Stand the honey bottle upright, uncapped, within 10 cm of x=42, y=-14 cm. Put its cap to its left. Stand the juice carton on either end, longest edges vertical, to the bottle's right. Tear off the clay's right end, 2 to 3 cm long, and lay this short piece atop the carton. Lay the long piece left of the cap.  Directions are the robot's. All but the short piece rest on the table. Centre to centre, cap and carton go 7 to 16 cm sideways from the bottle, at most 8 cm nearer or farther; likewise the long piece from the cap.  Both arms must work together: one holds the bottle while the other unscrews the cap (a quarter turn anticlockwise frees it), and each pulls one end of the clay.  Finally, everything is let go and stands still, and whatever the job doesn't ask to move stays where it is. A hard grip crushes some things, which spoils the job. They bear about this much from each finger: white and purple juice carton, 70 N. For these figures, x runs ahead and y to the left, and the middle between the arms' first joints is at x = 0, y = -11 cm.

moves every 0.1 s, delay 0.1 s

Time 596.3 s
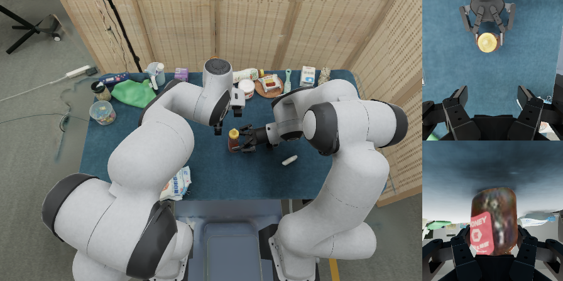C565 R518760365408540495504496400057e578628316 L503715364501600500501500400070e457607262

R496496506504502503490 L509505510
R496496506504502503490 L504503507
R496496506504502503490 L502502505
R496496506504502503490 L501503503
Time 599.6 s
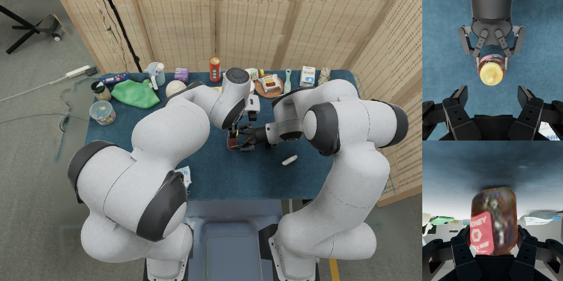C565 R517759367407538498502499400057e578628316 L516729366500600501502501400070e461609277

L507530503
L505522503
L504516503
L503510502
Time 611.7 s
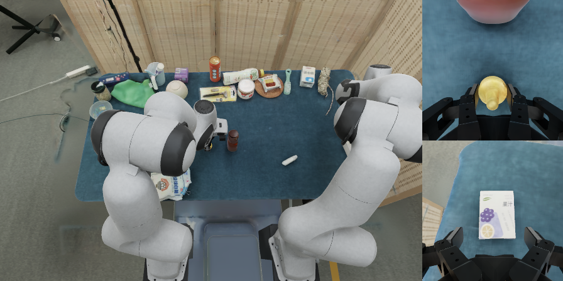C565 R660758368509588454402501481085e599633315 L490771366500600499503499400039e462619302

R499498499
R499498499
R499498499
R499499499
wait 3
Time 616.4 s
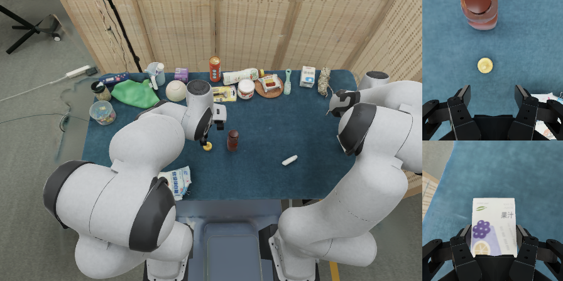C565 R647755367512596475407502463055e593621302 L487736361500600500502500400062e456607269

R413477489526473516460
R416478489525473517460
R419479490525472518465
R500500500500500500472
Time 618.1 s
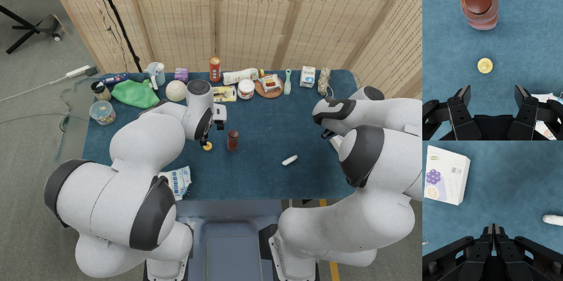C565 R619751368494600504422498438001e586611286 L487736361500600499502499400062e456607269

hold
R504499501499501497540
R508499502498502494540
R519501505492506490540
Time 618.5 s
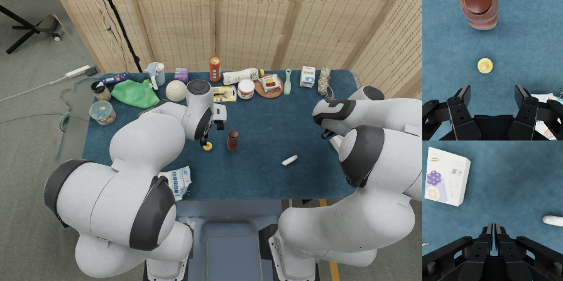C565 R620750368495600503421498438008e586612286 L487736361500600499502499400062e456607269

R528502508486509488540
R539504512479513486540
R546507518474515484540
R546509521474515485540
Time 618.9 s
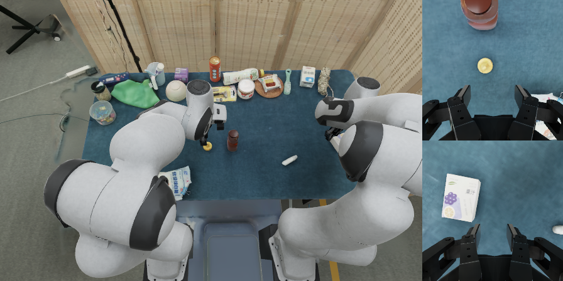C565 R629749367508599488416500446042e587613290 L487736361500600499502499400062e456607269

R544512523474514486539
R533513521480510490530
R524513519485507492522
R513511514491504495513
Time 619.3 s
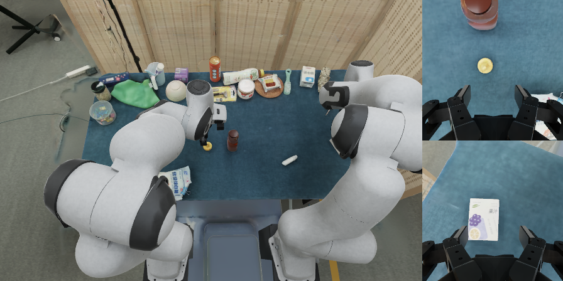C565 R641750370517591463409500458075e590621305 L487736361500600499502499400062e456607269

R505507510495502497505
R500504508
R498502506
R497501505
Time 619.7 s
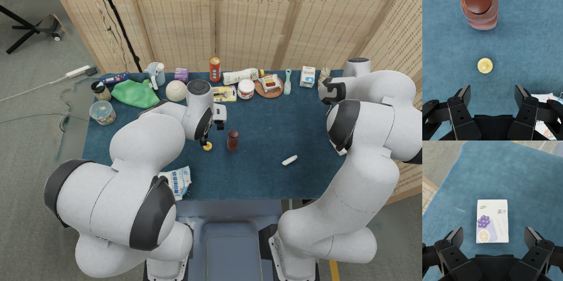C565 R645752372519588457408501461084e591626311 L487736361500600499502499400062e456607269

R496501504
R496502504
R497503503
R498502501
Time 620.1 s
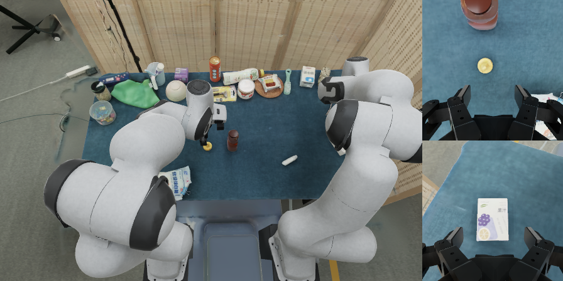C565 R644751373520588457408501461084e590626311 L487736361500600499502499400062e456607269

hold
hold
hold
hold
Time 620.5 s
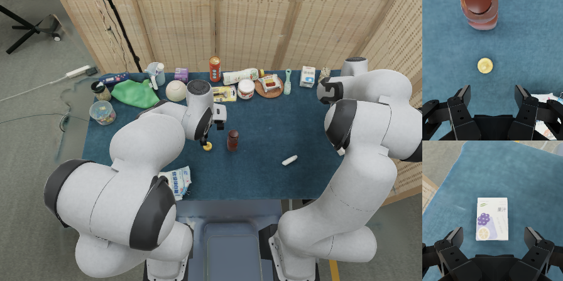C565 R644752373520588456408501461084e590627312 L487736361500600499502499400062e456607269

hold
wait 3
R498500502500499502500
R497500503
R495500506
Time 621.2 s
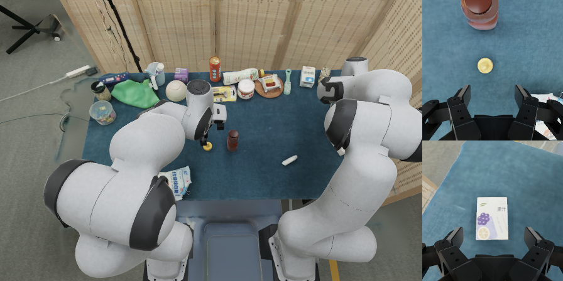C565 R644752373519588457408501461084e590627312 L487736361500600499502499400062e456607269

R494501508500498502500
R493501509500498502500
R494502508
R496502505
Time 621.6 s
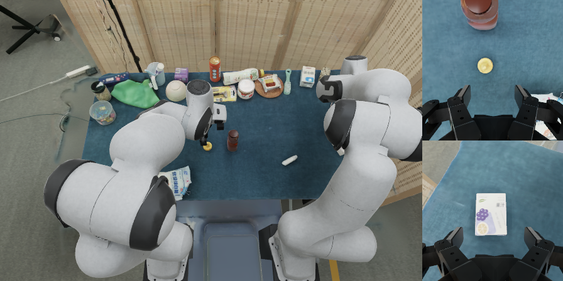C565 R642752375519589457408501461084e590627312 L487736361500600499502499400062e456607269

R498502503
R499502501
hold
hold
hold
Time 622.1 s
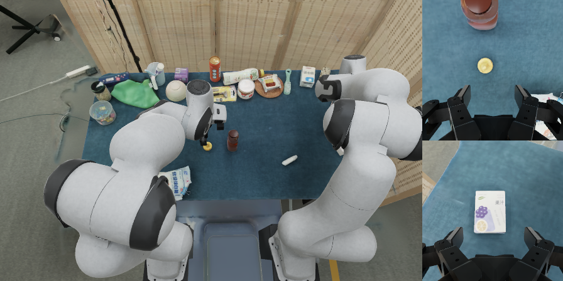C565 R642752376519589457408500461084e590627313 L487736361500600499502499400062e456607269

hold
hold
hold
hold
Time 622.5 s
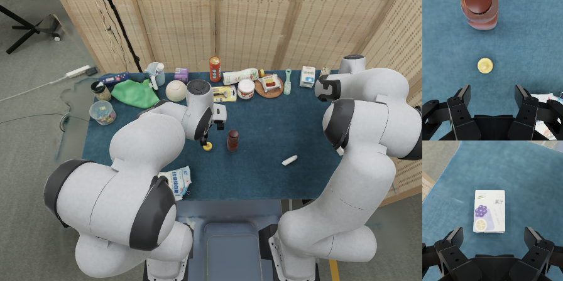C565 R641752376518588457408500460084e590627313 L487736361500600499502499400062e456607269

hold
hold
hold
hold
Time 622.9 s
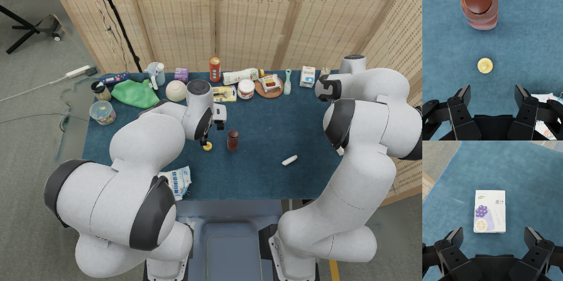C565 R641752376518588457408499460084e590628313 L487736361500600499502499400062e456607269

hold
hold
hold
hold
R501500500
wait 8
R500500500
hold
hold
hold
hold
R501503499
R502507497
R505518493
R508528489
R511539485
R512545482501500499500
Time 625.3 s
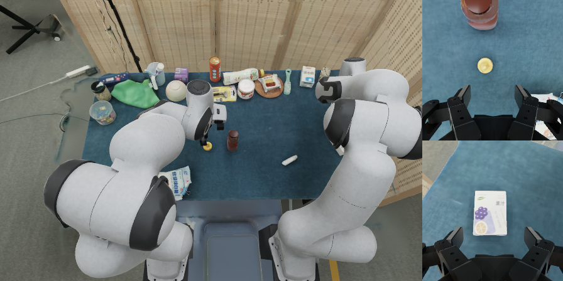C565 R643756375517588456408499460084e591629314 L487736361500600499502499400062e456607269

R511543481
R510538483
R507526488
R505517492
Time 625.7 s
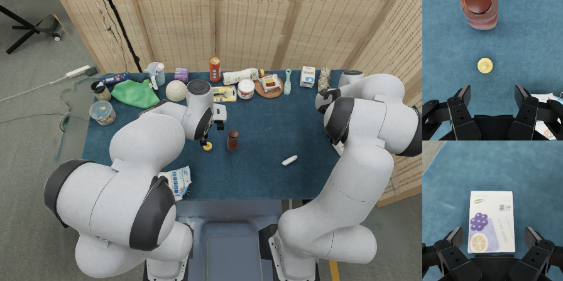C565 R645768369516588455408498461084e593633318 L487736361500600499502499400062e456607269

R504508496
R503503498502499498500
R503501498
R503500498
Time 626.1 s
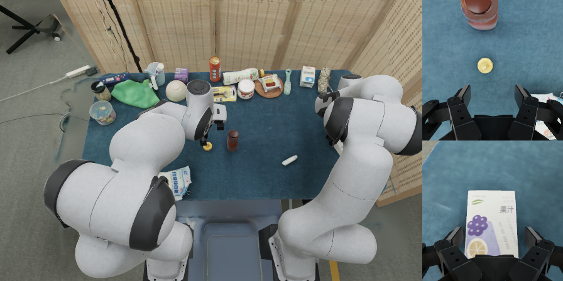C565 R646771368516588455408497461084e594634319 L487736361500600499502499400062e456607269

R503500498502499498460
R503501498502499498460
R502500497502499498460
R501499497501500499460
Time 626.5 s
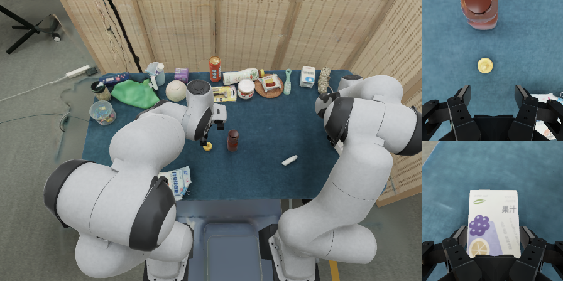C565 R647772368517588457408498461068e594634319 L487736361500600499502499400062e456607269

R499498498500500499460
R499497498500500499460
R499497498500500499460
R499497499500501500460
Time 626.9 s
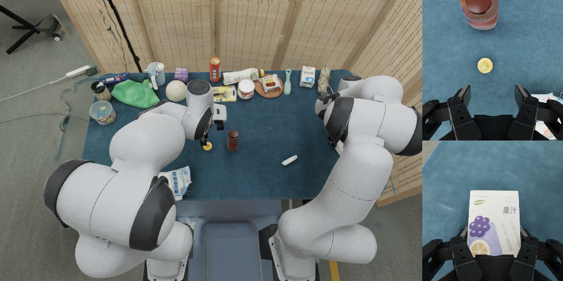C565 R647772368518589457408499460058e594634319 L487736361500600499502499400062e456607269

R499498499
R499497501
R499497501
R499498501
R499498501
